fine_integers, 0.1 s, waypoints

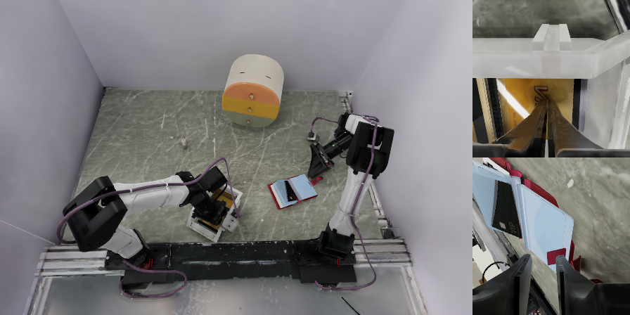R 289 -303 36, -27 74 -61, 20 -58 -79, 23. L 122 73 30, -19 -39 -90, -86 51 -3, 0. Camera -175 35 938, 51 -5 -86, -3 -100 4
28878,-30255,3647,-22054,-3764,1945,2325,12217,7267,3043,13547,-23909,3508,0

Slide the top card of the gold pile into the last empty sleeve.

28947,-30272,3578,-22028,-3772,1905,2398,13069,6560,3424,13590,-23983,4081,0
